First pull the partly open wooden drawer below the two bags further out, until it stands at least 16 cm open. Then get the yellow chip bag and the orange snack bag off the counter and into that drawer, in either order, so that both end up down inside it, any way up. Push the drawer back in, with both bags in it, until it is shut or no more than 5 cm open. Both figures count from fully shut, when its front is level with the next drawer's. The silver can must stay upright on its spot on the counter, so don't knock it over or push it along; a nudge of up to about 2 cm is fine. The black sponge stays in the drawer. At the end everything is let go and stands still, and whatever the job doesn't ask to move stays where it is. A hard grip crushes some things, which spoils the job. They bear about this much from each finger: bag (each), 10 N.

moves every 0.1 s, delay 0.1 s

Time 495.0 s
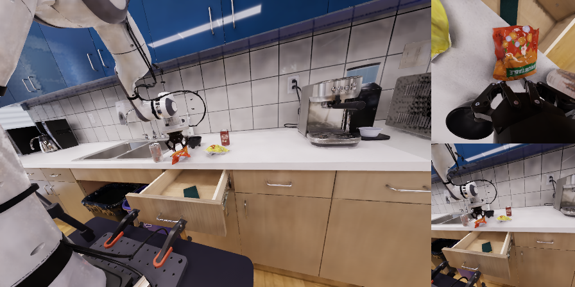C517 R437568434501600499407500464045e434438335

R496497497
R497499499
R498501501
R500502502
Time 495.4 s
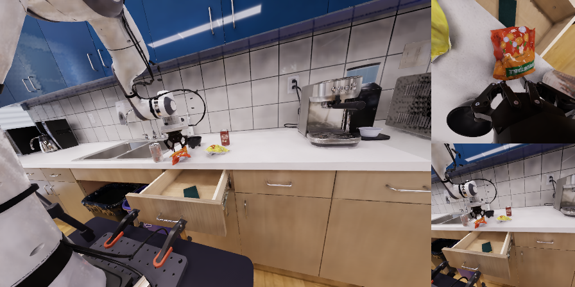C517 R436567432500600499407500464045e434436334

R500502502
R500502502
R500502502
R500502502
R500502502
R500502502
R500502502
R500502502
R500502502
R500501503
R500500503
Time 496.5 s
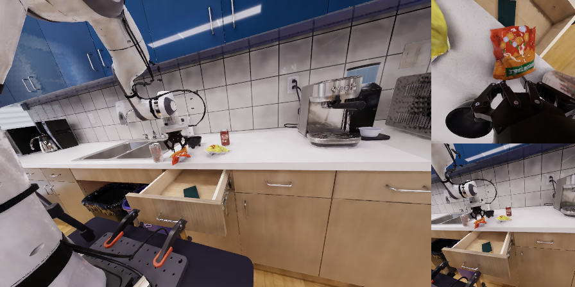C517 R435567432499600499407499464045e434436334

R500500503
R500500502
hold
hold
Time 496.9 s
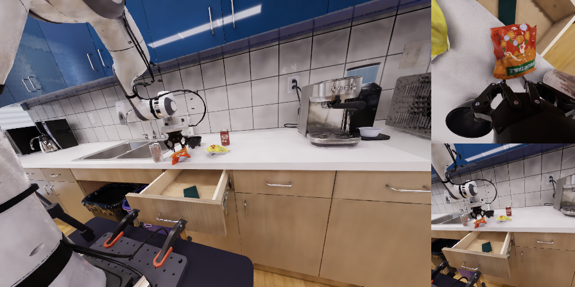C517 R436567433499600499407499464045e434437334

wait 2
R501499496
R501499493
R501499493
R502499490
R503499487
R503499487
R503498486
R503497484
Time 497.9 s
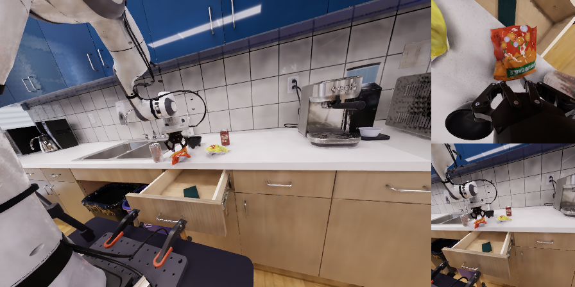C517 R436568432499600499407499464045e434437334

R502496485
R501495486
R501494488
R501494489
